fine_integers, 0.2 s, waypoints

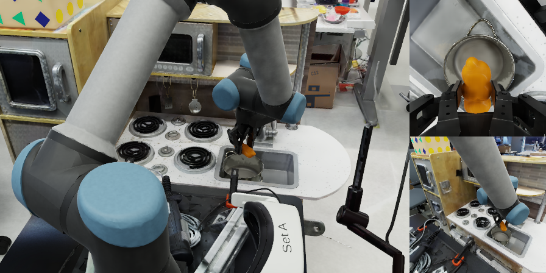R 631 -124 65, 4 4 -100, -73 68 0, 37. Camera -378 -181 786, 81 15 -56, 18 -98 0
63081,-12351,6469,-12278,28346,314,3736

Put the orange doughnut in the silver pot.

62736,-12206,3947,-12651,28194,331,4
